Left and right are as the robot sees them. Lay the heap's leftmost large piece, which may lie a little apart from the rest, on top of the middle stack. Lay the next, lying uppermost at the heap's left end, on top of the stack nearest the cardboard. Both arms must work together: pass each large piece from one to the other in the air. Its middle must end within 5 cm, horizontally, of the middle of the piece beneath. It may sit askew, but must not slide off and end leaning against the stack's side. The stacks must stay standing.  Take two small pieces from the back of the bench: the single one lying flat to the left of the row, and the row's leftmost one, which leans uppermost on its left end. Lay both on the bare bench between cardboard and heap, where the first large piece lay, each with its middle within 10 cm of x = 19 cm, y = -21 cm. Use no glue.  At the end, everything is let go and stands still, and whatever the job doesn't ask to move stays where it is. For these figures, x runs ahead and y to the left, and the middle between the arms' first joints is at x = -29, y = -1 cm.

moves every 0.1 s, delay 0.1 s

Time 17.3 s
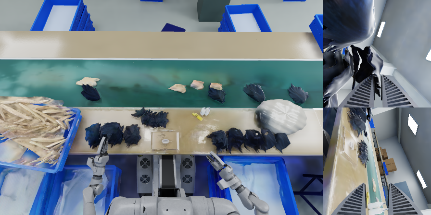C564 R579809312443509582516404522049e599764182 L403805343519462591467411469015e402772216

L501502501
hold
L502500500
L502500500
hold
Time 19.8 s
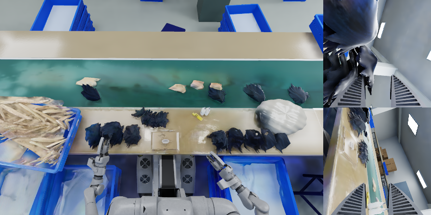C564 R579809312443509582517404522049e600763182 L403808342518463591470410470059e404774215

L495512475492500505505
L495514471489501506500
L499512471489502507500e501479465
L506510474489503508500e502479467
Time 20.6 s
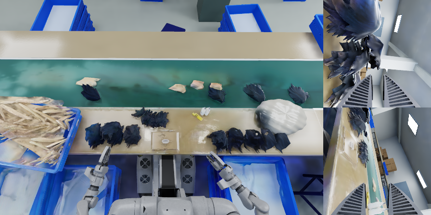C564 R579809312443509582517404522049e600763182 L410812327530484594483402489025e404762196

L533495495499506506500
L532494495499506505500
L532495496499506505500
L533496497499506505500
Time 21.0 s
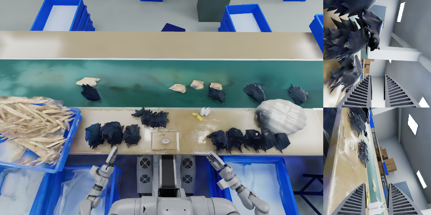C564 R579809312443509582517404522049e600763182 L425809325539487591489401491028e405759193

L534499499499506503500
L534502501498506502500
L533503503498505501500
L534503503499505501500
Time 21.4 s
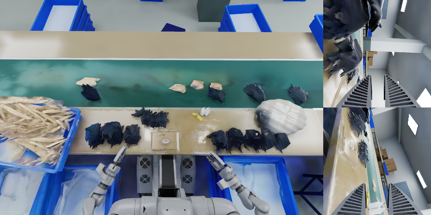C564 R579809312443509582517404522049e600763182 L439809325548490587491401494028e405758191

L534504504499505501500
L532502505499505501500
L533502505499505502500
L533502506499505502500
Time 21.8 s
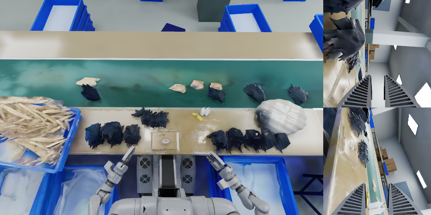C564 R579809312443509582517404522049e600763182 L454810326555492583491401497028e406761192

L533502506499505501500
L533502506499505501500
L533502506499506501500
L532502506499505501500
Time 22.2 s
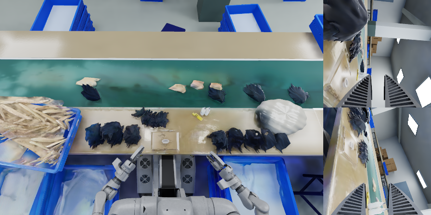C564 R579809312443509582517404522049e600763182 L469812327561494579491400500028e407764195

L534502506499505501500e506513507
L534502506499506501500
L534501506499506501500
L534501506499506501500
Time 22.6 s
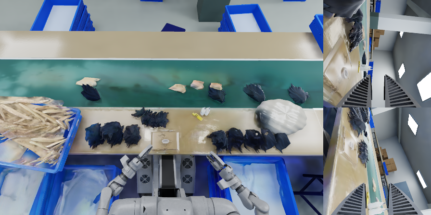C564 R579809312443509582517404522049e600763182 L484813329568496574491400503028e409769198

L534501506500505501500
L534501506500505501500
L533501507499505501500
L533501508499505501500
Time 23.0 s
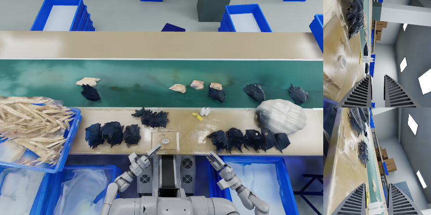C564 R579809312443509582517404522049e600763182 L499815329573498568492401506028e411774203

L533500507499505500500
L533499507500506500500
L533500507499506500500
L533501508499505501500
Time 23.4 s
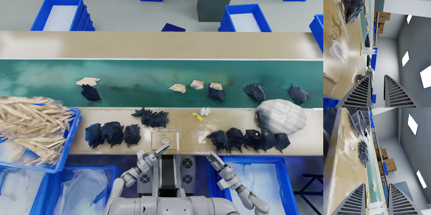C564 R579809312443509582517404522049e600763182 L514815330579500561493401509028e413779210

L533500508499505500500
L533501508499505500500
L533501508499505500500
L533501508499505500500
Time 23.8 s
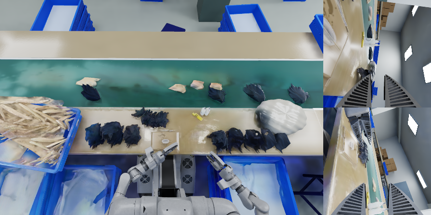C564 R579809312443509582517404522049e600763182 L529817332584502555494401512028e418785217

L533501509500505500500
L533500509500505500500
L533502508499505501500
L534502508499505501500
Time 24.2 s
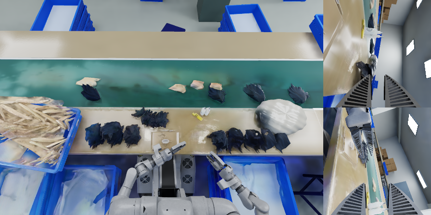C564 R579809312443509582517404522049e600763182 L543818333588502548495401515028e423790226

L534501509499505500500
L534501509499505500500
L534501508499506501500
L534501508500506501500
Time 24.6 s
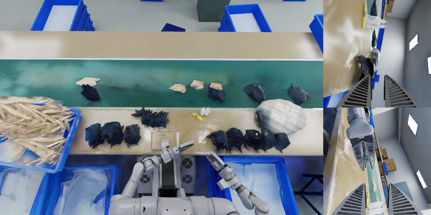C564 R579809312443509582517404522049e600763182 L558819334591504541496402518028e430793236

L534499510500505500500
L534501509499505500500e524505526
L534502511500503500500
L533502511500502500500
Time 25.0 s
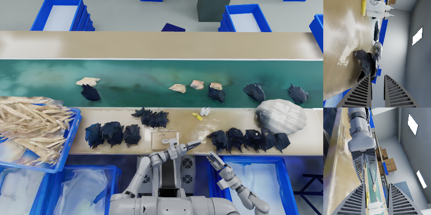C564 R579809312443509582517404522049e600763182 L572821336594505534498402520028e437795246

L519500511
L514500513
L516503511
L516502511
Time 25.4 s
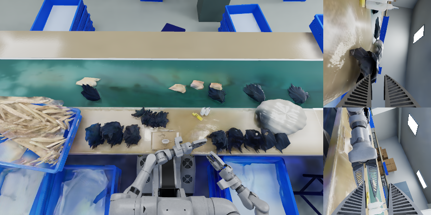C564 R579809312443509582517404522049e600763182 L581822338595505532498402520028e444795252

L512501510
L510501509
L508501508
L506500507
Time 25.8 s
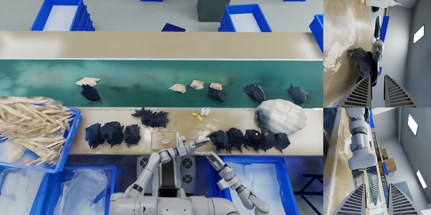C564 R579809312443509582517404522049e600763182 L586823340595505532498402520028e448795256

L505500506
L505501506
L505501506
L504500506
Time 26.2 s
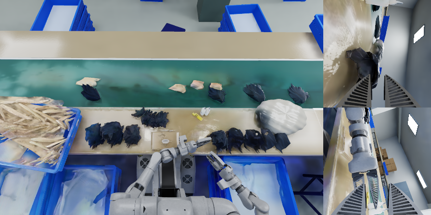C564 R579809312443509582517404522049e600763182 L589823341595505532498402520028e449795258

L503500505
L502500505
L501500504
L500500504
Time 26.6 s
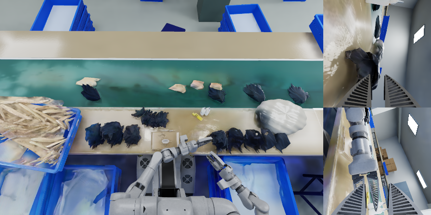C564 R579809312443509582517404522049e600763182 L590823341595505532498402520028e450795259

L499500503
L499500503
L499500503
L500500502
hold
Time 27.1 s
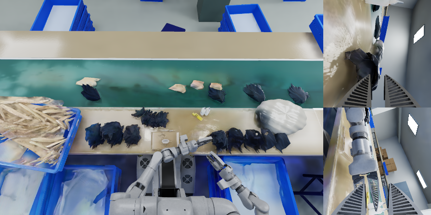C564 R579809312443509582517404522049e600763182 L590823342594505532498402520028e451795259

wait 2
L505500502
L510500504
L519499506
L524499509
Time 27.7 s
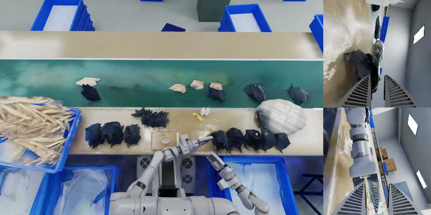C564 R579809312443509582517404522049e600763182 L593824343594505533498402520028e453794261

L524498509
L521498508
L517498505
L513499504
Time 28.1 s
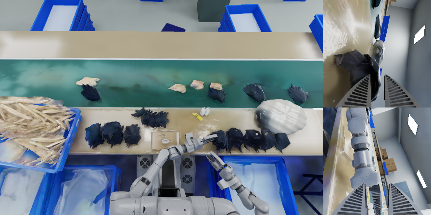C564 R579809312443509582517404522049e600763182 L601824346594505533498402520028e459792266

L508499502
L504499500
L502500499500501500473e498498506
L501500499500501500473e498498506
